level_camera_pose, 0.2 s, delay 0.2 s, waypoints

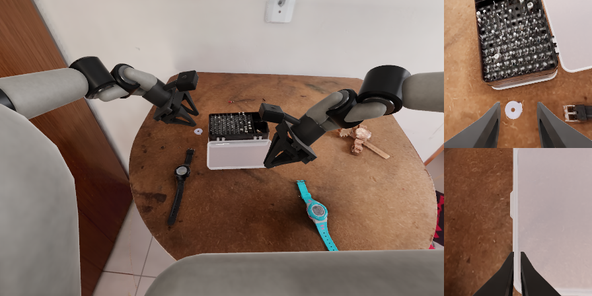R 103 396 318, -64 74 -20, -3 23 97, 6. L -83 374 457, 67 74 5, -13 19 -97, 35. Base. Camera 443, -1 73 68, 100 2 0
R526599329436574480497523597006 L479594364567574505487519403035 B500500500

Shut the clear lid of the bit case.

R526593331436566460497550587000 L480590354582557506481537409034
